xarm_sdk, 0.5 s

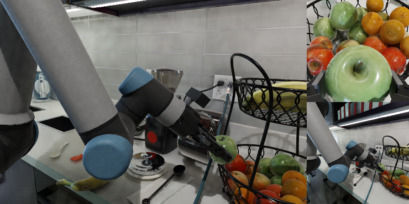R 411 -385 162, 45 -66 -61, -82 -57 1, 64. Camera -84 -461 392, 85 48 -23, 50 -86 3
arm.set_servo_cartesian([410.7, -384.9, 162.2, 179.0, -52.7, -54.4])
arm.set_gripper_position(644)

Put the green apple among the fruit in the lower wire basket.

arm.set_servo_cartesian([441.1, -430.0, 138.5, 178.9, -52.7, -54.3])
arm.set_gripper_position(244)
